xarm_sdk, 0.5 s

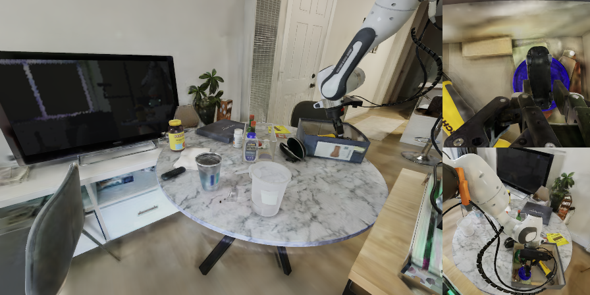R 397 -362 91, -36 -19 -91, -48 88 0, 30. Camera 146 637 430, 69 -58 -43, -64 -77 0
arm.set_servo_cartesian([397.5, -362.0, 90.6, 179.8, -23.8, -151.6])
arm.set_gripper_position(291)

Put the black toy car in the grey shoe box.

arm.set_servo_cartesian([396.3, -373.1, 65.5, 179.9, -24.0, -151.3])
arm.set_gripper_position(0)
